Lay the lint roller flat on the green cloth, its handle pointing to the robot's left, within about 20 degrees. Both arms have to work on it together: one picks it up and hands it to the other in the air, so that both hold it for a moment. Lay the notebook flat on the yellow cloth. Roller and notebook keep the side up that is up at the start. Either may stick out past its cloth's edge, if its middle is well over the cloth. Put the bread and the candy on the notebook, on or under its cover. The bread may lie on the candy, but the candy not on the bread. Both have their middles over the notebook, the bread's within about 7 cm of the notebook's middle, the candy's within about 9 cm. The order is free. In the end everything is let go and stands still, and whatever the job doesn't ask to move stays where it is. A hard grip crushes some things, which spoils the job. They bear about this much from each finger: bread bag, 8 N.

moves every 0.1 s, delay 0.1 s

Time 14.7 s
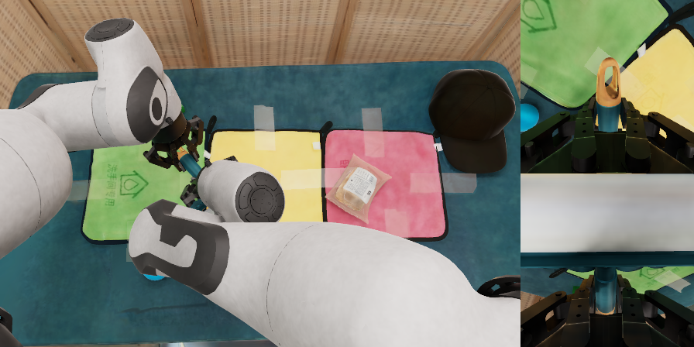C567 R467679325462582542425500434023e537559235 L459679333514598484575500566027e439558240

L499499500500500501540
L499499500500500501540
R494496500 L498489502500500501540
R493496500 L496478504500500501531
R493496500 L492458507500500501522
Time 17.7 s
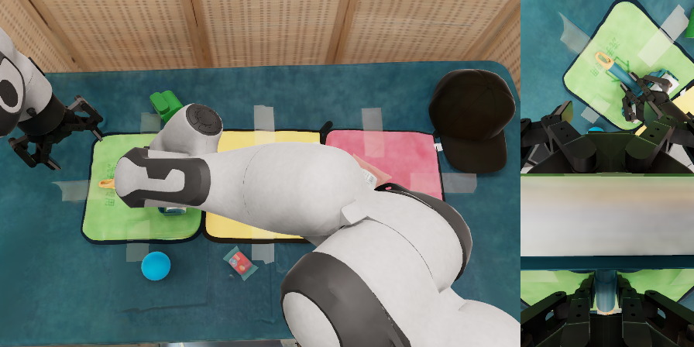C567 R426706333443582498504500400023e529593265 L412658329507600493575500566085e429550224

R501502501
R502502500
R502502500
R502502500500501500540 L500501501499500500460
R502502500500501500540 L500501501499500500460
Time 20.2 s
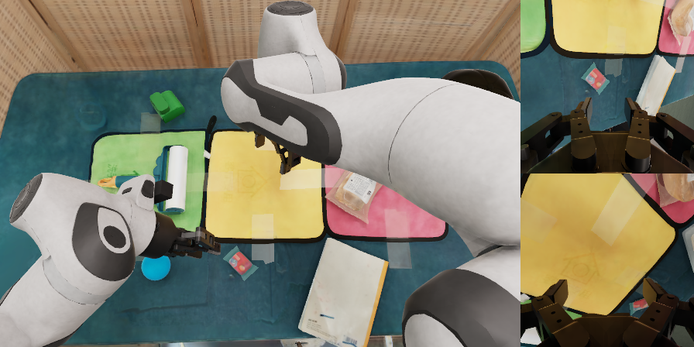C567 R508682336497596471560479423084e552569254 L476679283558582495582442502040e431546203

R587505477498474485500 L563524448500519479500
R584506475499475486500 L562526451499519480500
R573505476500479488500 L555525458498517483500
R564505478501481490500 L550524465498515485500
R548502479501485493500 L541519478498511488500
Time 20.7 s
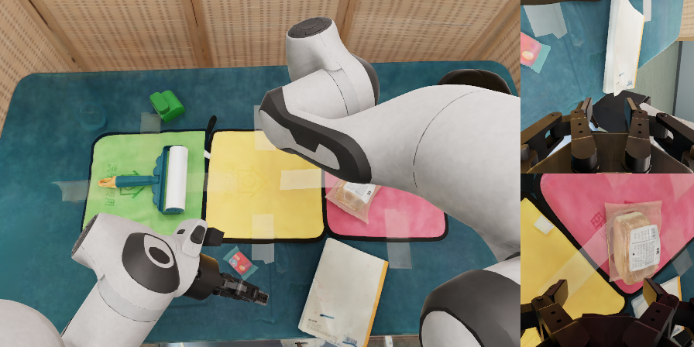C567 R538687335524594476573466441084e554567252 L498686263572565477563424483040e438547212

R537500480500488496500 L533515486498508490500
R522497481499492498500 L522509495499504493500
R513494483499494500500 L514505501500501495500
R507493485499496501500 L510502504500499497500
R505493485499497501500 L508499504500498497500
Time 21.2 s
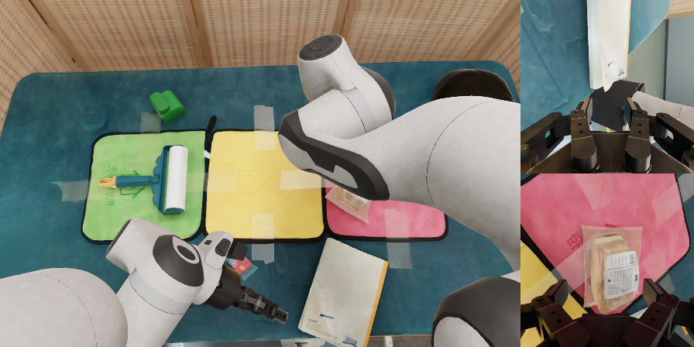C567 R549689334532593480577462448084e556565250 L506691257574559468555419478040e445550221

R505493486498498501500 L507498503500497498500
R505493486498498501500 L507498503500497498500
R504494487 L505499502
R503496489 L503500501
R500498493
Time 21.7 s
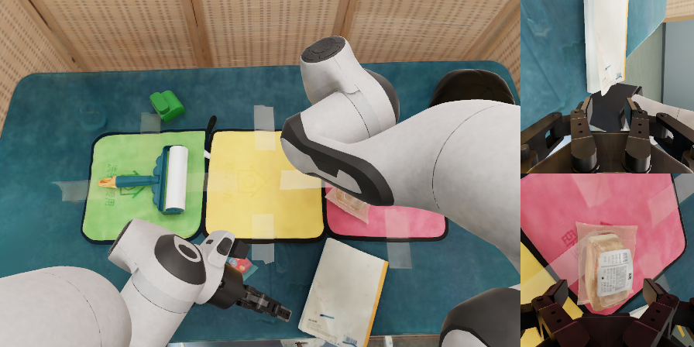C567 R551688331533592480578462450084e556564247 L508691258576558469554418479040e445551222

R498500497
R496501500
R496502501
R496502502
R497502502
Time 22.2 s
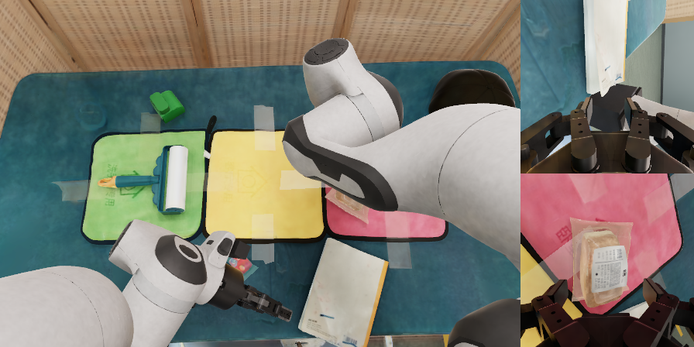C567 R551687330532592480578462450084e556562246 L508691258576557469553418479040e445551222

R498502502
R498502502
R499502502
R499502502
R499502502
R500502502
R500501502
R500501502
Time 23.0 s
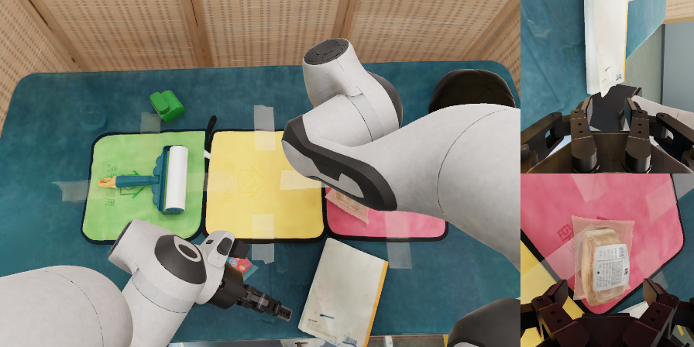C567 R550688330532593479578462450084e556563246 L508691258576557470553418479040e445551222

R500500503
R500500503
hold
hold
hold
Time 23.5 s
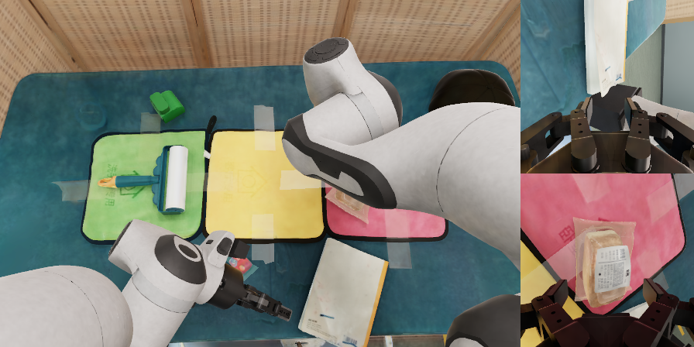C567 R550688331531593480578463450084e556563247 L508691258576557470553418479040e445551222

hold
hold
R504509497 L506509497
R507520495 L512517495
R511531493 L520527493
R514540492501499499500 L525534492
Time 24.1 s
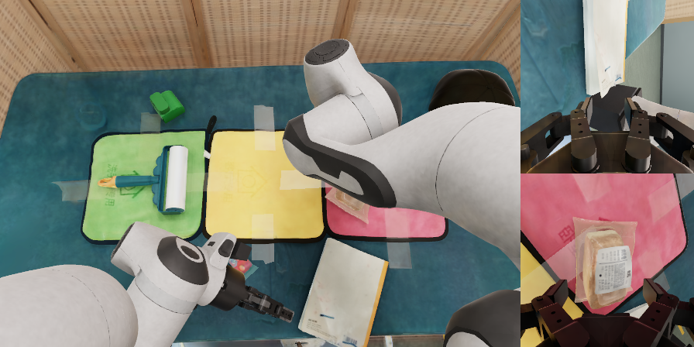C567 R550691330530593479578463450084e557564248 L511693257577556470552417479040e448552224

R516539491 L527530491
R517535491501498498500 L527525491
R515528492502499497500 L526517492501501502500
R514523493502499497500 L524510493502501502500
R511514495503500497500 L520502495501500503500
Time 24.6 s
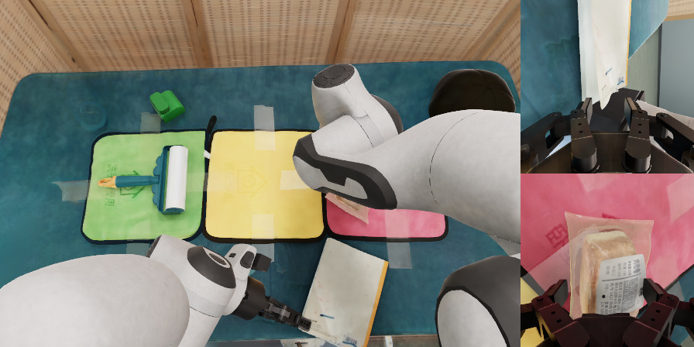C567 R554704328529593478579463452084e558568253 L520700253577555468551416480040e454556230

R508507496503500497500 L518497495499499504500
R506503498503500497500 L512489497497498505500
R505502498503500497500 L507483499495497506500
R505501498503500497500 L503484500496497505500
R505501497503500497500 L500487500498499505500
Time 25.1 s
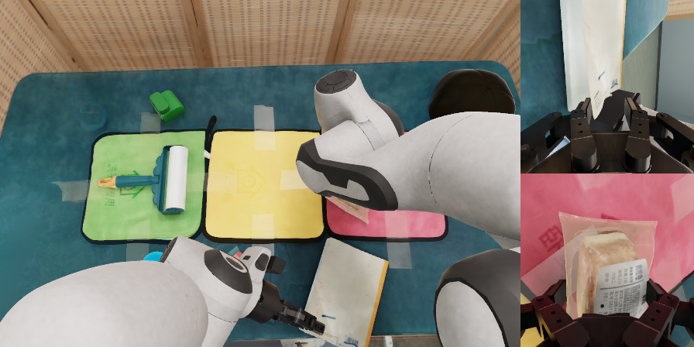C567 R555705328529593478579463451084e559569254 L525698252577555467552417483040e456556230

R505501497502500497500 L498491499499500504500
R503500497 L496495497499501504500
R502498497 L496496496500501504500
R500496499 L496497496500501504500
R500496499 L496496497500501504500
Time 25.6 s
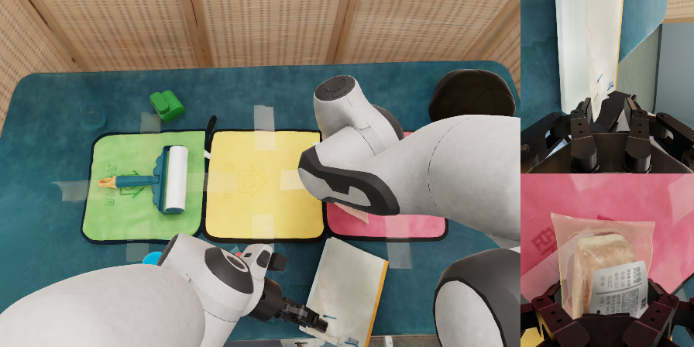C567 R556707327531593480578463451084e558569254 L526696252576556467554417485040e455555228

R500495500 L497496497
R501496499 L497497498
R501498499 L497499499
L497501499
L498502500
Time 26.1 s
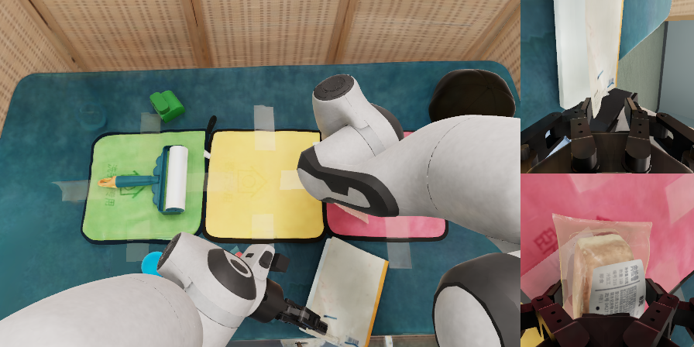C567 R556706327532593480578463450084e558568253 L525695251575558467556419484040e454554225

L499502501
hold
hold
hold
hold
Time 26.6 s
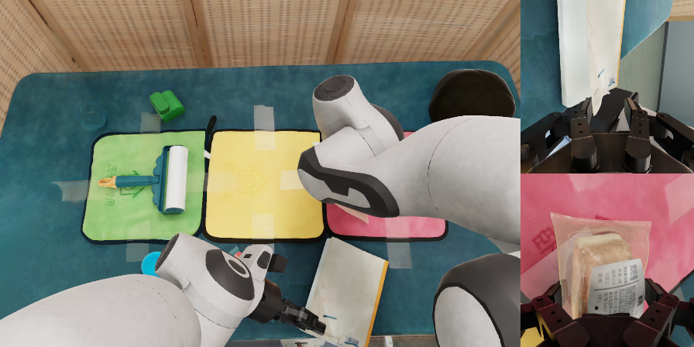C567 R556706327532593480578462451084e558568253 L525695251575558467556419485040e454554225

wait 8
R500500500499500500488 L501500501500500499460
R500500500500500500488 L501500501500500499460
R499500501500500500491 L501500500500500499463
L501500500500500499473
R499490501 L501500500500500499482
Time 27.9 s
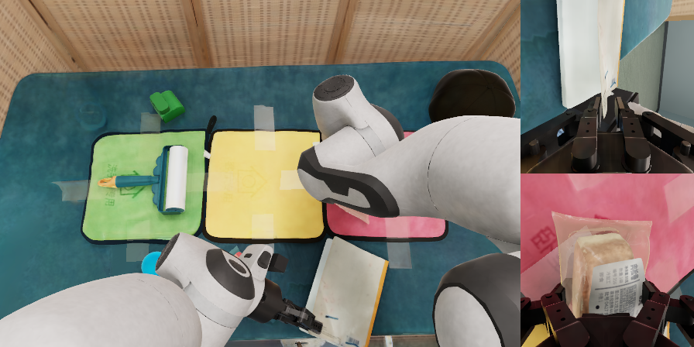C567 R556706327532593480578462451072e558568253 L525695252575558467556419484013e454554225

R499480501 L500500500500499500492
R507461501 L499490501
R513444501 L499479501
R532441500 L496455502
R550444498 L493433503
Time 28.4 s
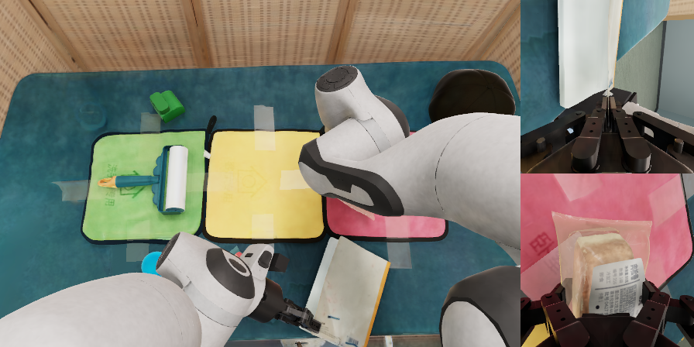C567 R560696328534592480578461451072e559565249 L526693252575557466555418484002e451552222

R565457496 L478417507
R573470493499500503500 L463409510
R566481491499500503500 L444414514
R555487491499500503500 L432423517500497499498
R538491493500499503500 L424439521500494500498
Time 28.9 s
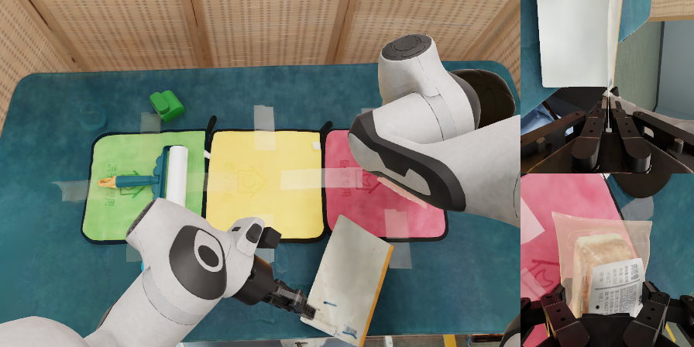C567 R583684329534592480577460450072e564560242 L518669258574558465555418483002e438547207

R525491496501499503500 L422451525499492500498
R512493499501499503500 L424467533499485500498
R504494501502499502500 L428479539499480500498
R500496501502499502500 L431488545499475500498
R498496501502499502500 L433492549499473501498
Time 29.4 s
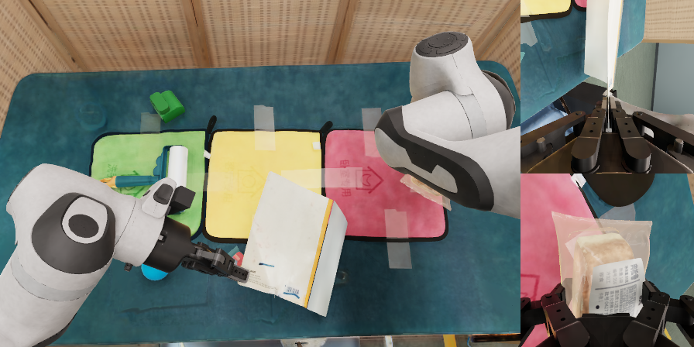C567 R593682328534592478577460451072e566559241 L489655273579557477557418491002e426546193

R498496501502499502500 L434494552499472501498
R498496501502499502500 L435494557499471501498
R498497501502499502500 L439496556499473501498
R499498501 L444497555499474501498
L460501550498477500498
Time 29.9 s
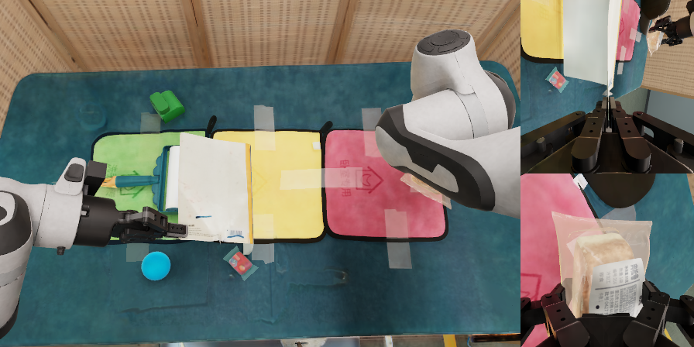C567 R592681329533592480578461451072e566559240 L460654293582557507556418511002e425547194

R500501498 L475504547498480500498
R501502497 L503511538498486500498
R501502497 L525516531499491500498
R501501498 L546517525499494500498
L559516523
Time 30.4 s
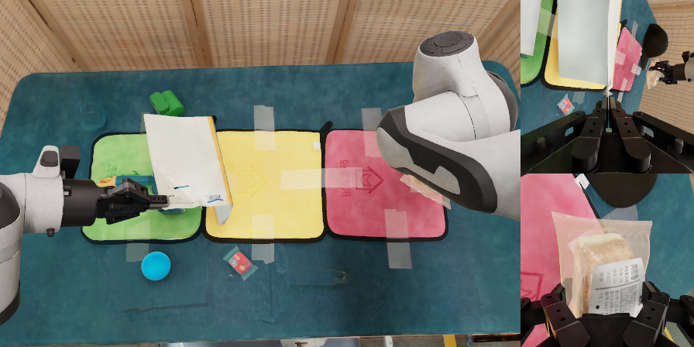C567 R592681328532593480578462451072e566559240 L458658305580557520553418522002e426547202

L563517522
L561519522
L556525521
L553531521
L548539520
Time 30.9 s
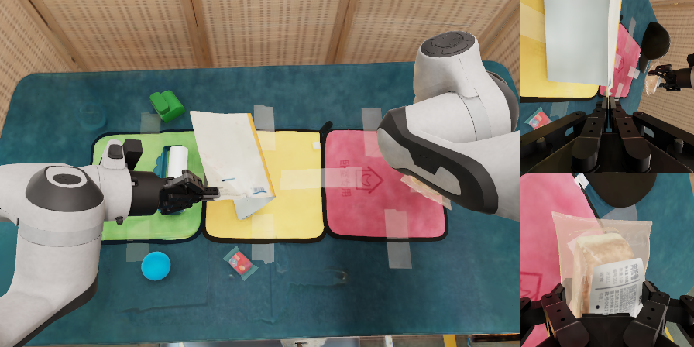C567 R592681328532593480578462451072e566558239 L479664310580557520553418523002e432547213

L544545519
L537551518
L532554517
L523552515
L517548513
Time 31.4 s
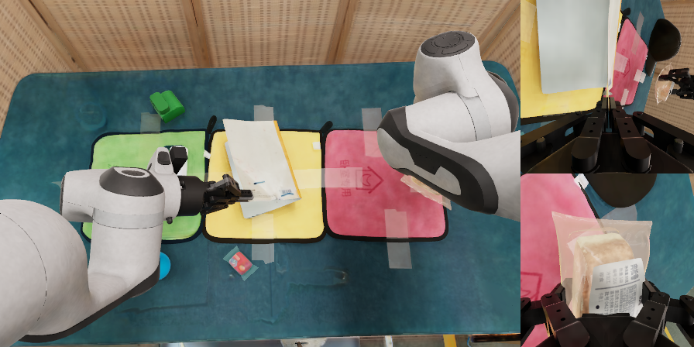C567 R592681328532593480578462451072e566558239 L493681314580557519553418523002e442553229

L512539511
L510531510
L508518508
L507507507
L506503505
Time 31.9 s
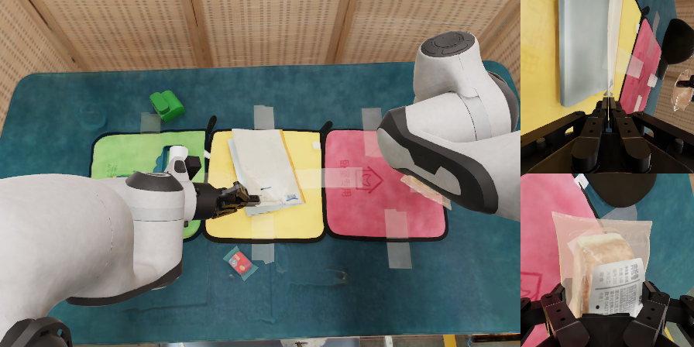C567 R592681328532593480578462451072e566558239 L496693317579558520554419522002e447559240

L505503503
L504503503
L504503503
L504503502
L502503502
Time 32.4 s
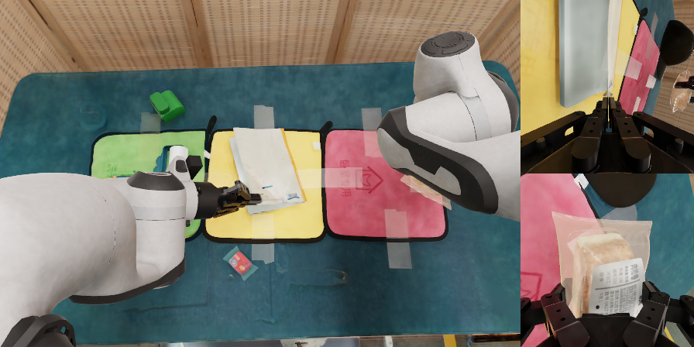C567 R592681328532593480578462451072e566558239 L497694317580557521553418522002e447559241

L500503501
L499502500
L498502500
L498502500
L498502500500500501540
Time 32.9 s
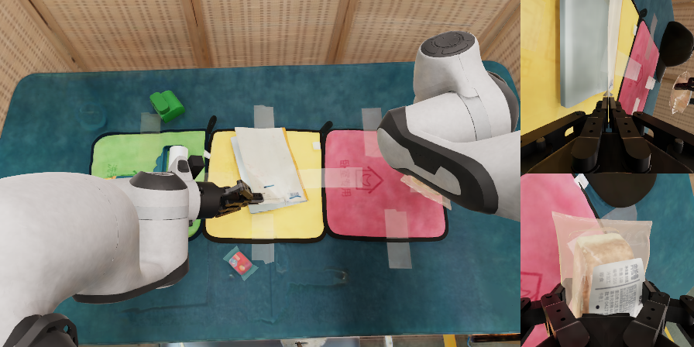C567 R592681328532593480578462451072e566558239 L497694318579557521553418523002e447560241

L498502500500500501540
L499501500500500500540
L500497500500500499540
L492494499500500498540
L483492496501500498540
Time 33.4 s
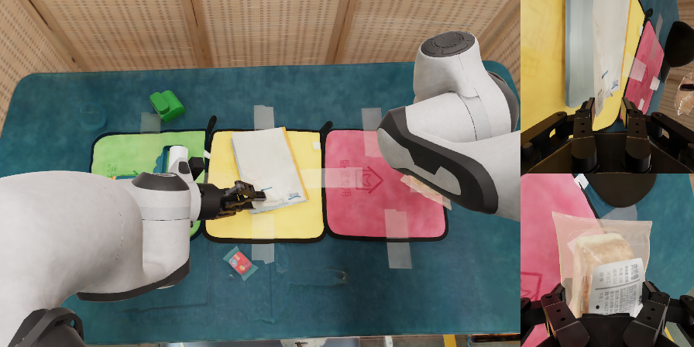C567 R592681328532593480578462451072e566558239 L497696317578559521554419523037e447560242

L473481493501500498540
L466470488500501498535
L466452482499502499526
L468438478498501499517
L476440470493498505508
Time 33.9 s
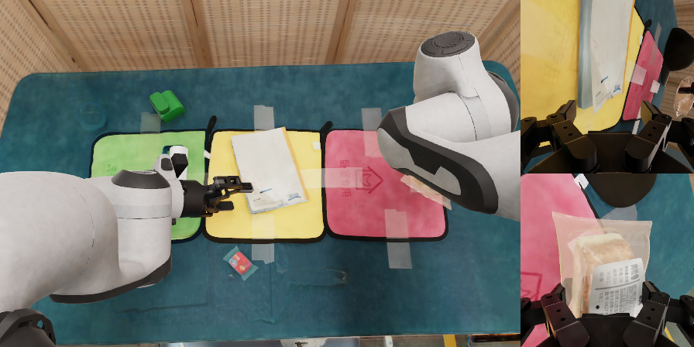C567 R592681328532593480578462451072e566558239 L487692319577559523555420523081e444558238

L482449463489494512500
L489471454482491521500
L497489448478489526500
L502502447475489527500
L503505457481491521500
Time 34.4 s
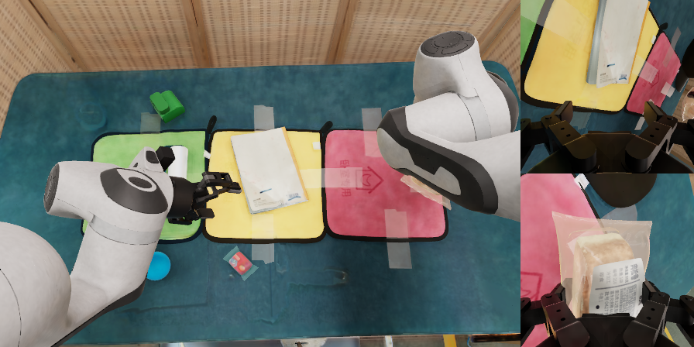C567 R592681328532593480578462451072e566558239 L482681310561577516567438540085e439549221

L500509461481491520500
L495508470486492515500
L494510468482492518500
L495512464478491520500
L497512463476492520500
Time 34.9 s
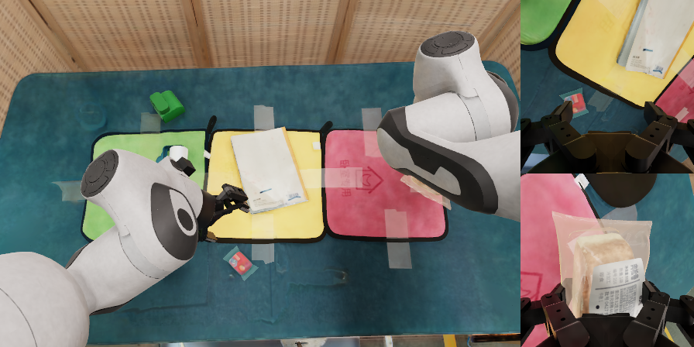C567 R592681328532593480578462451072e566558239 L483685300541591502574466558085e440549217

L498512464477493519500
L498510473481494515500
L497509480484495512500
L497507487489497508500
L496504491493498506500
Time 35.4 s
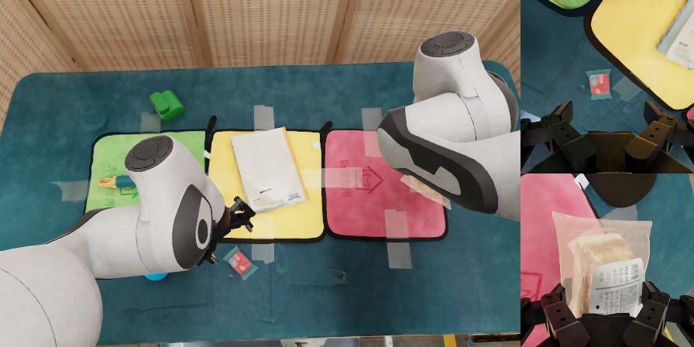C567 R592681328532593480578462451072e566558239 L484688290525595482574493567085e442549219

L496502494495499505500
L495500494496499504500
L496499494497499504500
L495499494497499503500
L496499495498500503500
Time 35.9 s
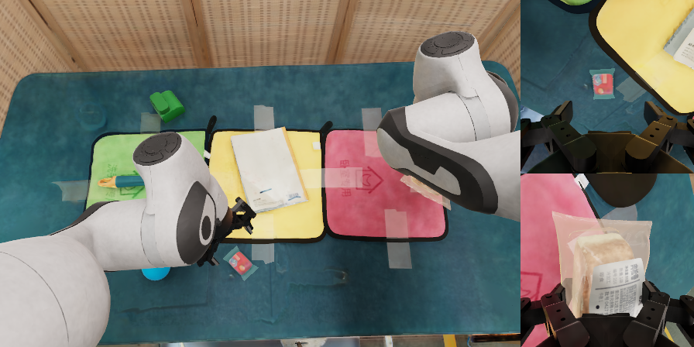C567 R592681328532593480578462451072e566558240 L484690289523595479573498569085e443550220

L497499496
L498498498
L499498499
L499498499
L499498500
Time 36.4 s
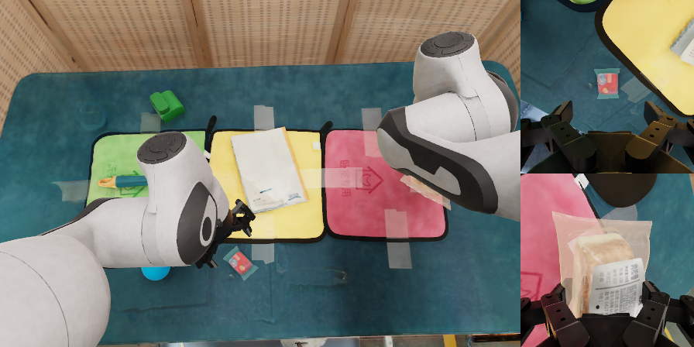C567 R592681328532593480578462451072e566558240 L484690288521595477573501569085e443550220

L499498500
L499498499
hold
hold
hold
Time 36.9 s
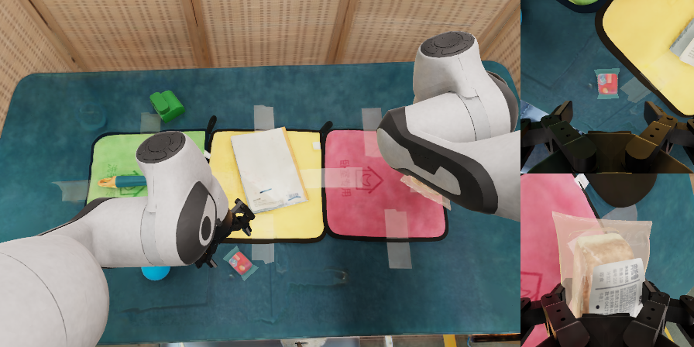C567 R592681328532593480578462451072e566558240 L483689288521595477573500569085e442550220

hold
hold
hold
hold
L501510497500500500477
L503518496500499500477
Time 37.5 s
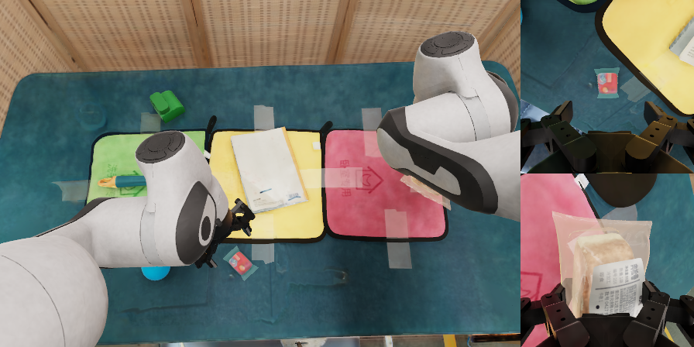C567 R592681328532593480578462451072e566558240 L483689288521595477573500569083e443550220

L506530494500499500480
L509541495501499499490
L512546495
L513548495
L512542497
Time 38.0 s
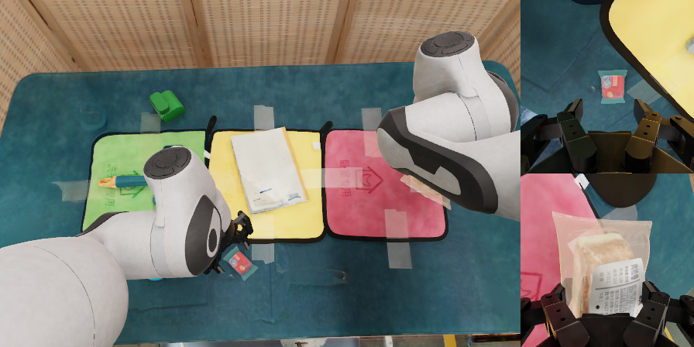C567 R592681328532593480578462451072e566558240 L484699284520595477573501569062e446552225

L512536499
L510525502
L509516504
L509510506
L509507507
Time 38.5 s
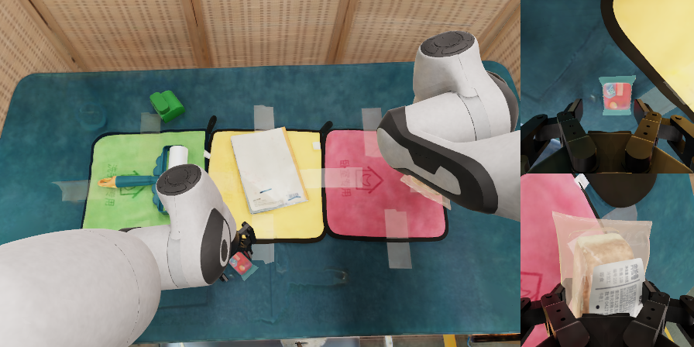C567 R592681328532593480578462451072e566558240 L485706282519595476573502568062e449554230

L509507507
L509507507
L507507506
L504506504
L501505503
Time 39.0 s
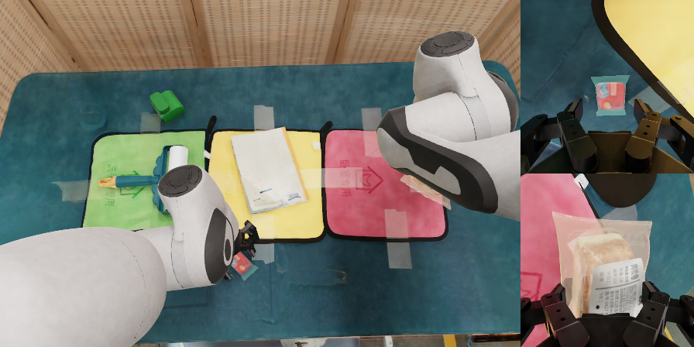C567 R592681328532593480578462451072e566558240 L487707284521595478572500569062e450555231

L500502502
hold
L499498501
L499498500
L499498499
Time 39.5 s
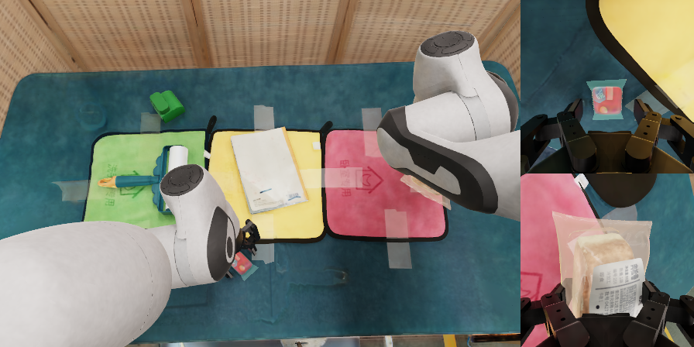C567 R592681328532593480578462451072e566558240 L487708285522595478572500569062e450556233

L500498498
L500498498
L500498498
L499498498
L499498498
L499498498
L499498498
L499498498
L499498498
L499498498
L499499498
L499499498
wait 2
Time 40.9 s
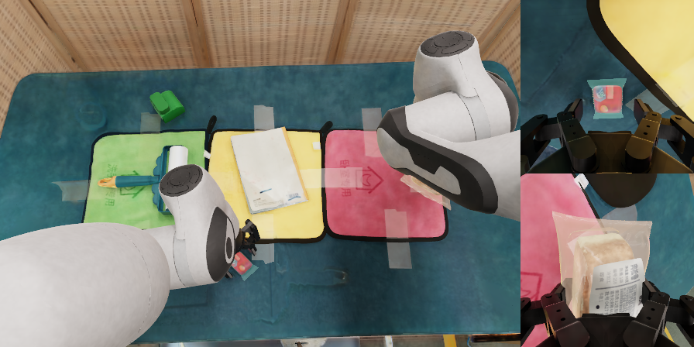C567 R592681328532593480578462451072e566558240 L487708284522595478572500569062e450556233

hold
hold
hold
L500500500500500500460
L500500500500500500460
L500500500500500500460
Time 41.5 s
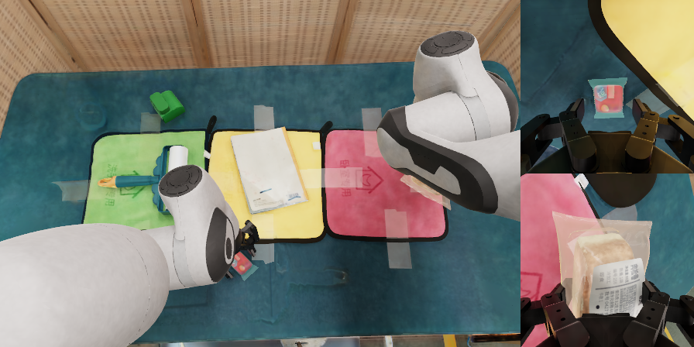C567 R592681328532593480578462451072e566558240 L487708284522595478572500569049e450556232

L500500500500500500460
L500500500500500500461
L500501500500500500466
L500490500500500500465
L500479500500500500465
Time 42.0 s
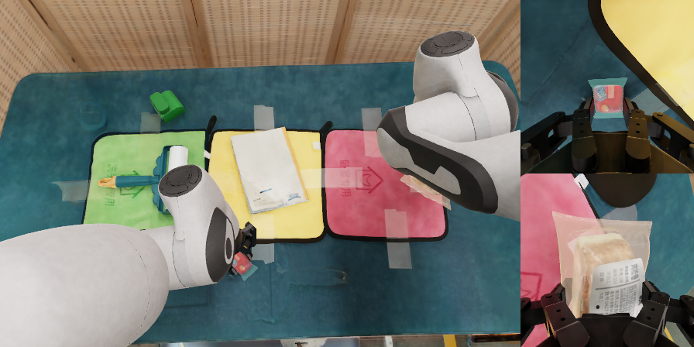C567 R592681328532593480578462451072e566558240 L487708284522595478572500569035e449555231

L502458504500499501490
L502441508500498501490
L510435525500494501490
L520436540501491501490
L530452558501488502490
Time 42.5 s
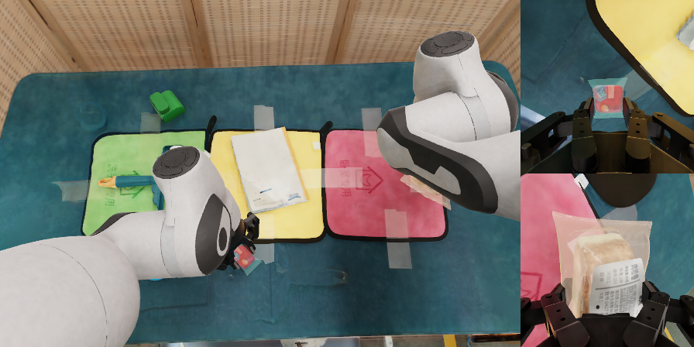C567 R592681328532593480578462451072e566558240 L490693287524595478570499571035e446551224

L537469570500486502490
L542490577499485503490
L544507582498484503490
L544524583498484504490
L545534583498485504490
